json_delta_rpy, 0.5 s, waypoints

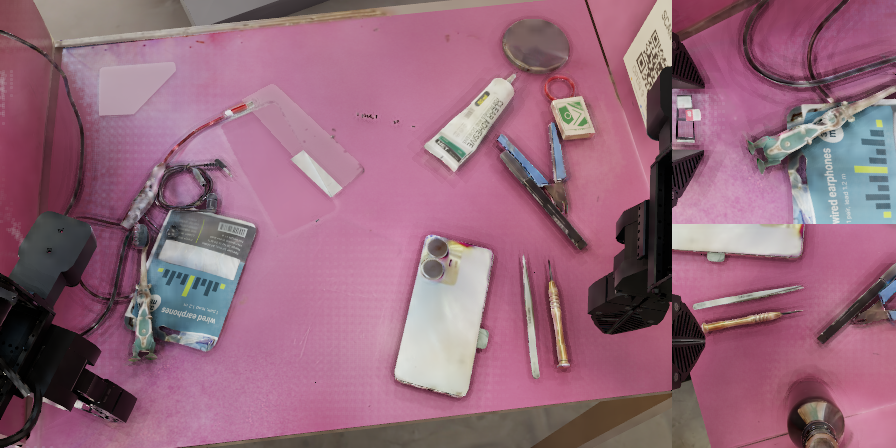R 335 -235 113, 0 -1 -100, -29 -96 0, 0. L 344 263 16, 0 0 -100, -46 -89 0, 49. Camera 154 41 773, 42 -5 -91, -13 -99 0

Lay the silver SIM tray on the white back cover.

{"right": {"position": {"x": -0.1, "y": 0.6, "z": -0.9}, "rotation": {"roll": 0.0, "pitch": 0.0, "yaw": -0.1}}, "left": {"position": {"x": 0.6, "y": -0.7, "z": -5.9}, "rotation": {"roll": 0.0, "pitch": 0.0, "yaw": 0.1}, "grip": 0.42}}
